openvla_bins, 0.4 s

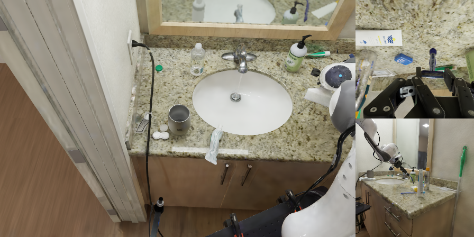R 593 -160 1240, 35 -11 93, -87 -40 28, 39. Camera 1073, 0 -54 -84

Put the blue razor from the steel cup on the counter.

119 156 139 128 129 128 0
